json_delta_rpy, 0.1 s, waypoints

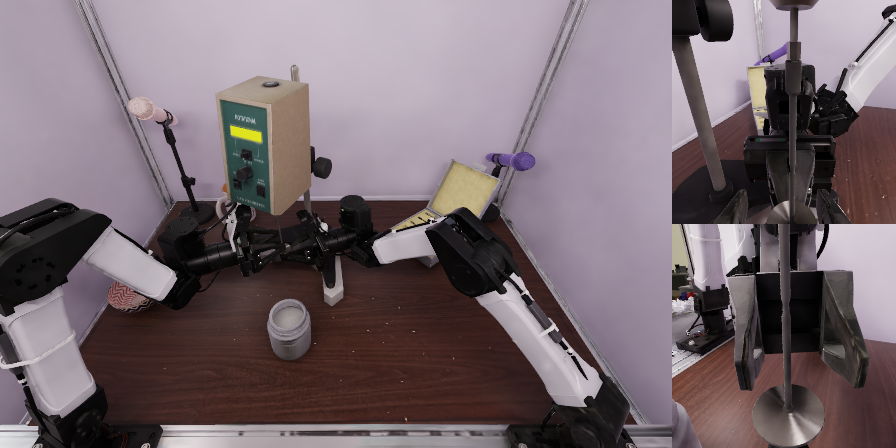R 341 112 133, -37 93 -3, 93 37 2, 3. L 341 124 179, 38 -92 2, -92 -38 -3, 42. Camera -166 -3 641, 77 0 -63, 0 -100 0

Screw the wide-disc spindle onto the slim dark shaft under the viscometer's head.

{"right": {"position": {"x": -0.2, "y": -0.1, "z": 0.0}, "rotation": {"roll": -0.1, "pitch": 0.3, "yaw": -0.2}, "grip": 0.00}, "left": {"position": {"x": -5.9, "y": -6.9, "z": -5.4}, "rotation": {"roll": 0.3, "pitch": 1.5, "yaw": -15.9}, "grip": 0.45}}
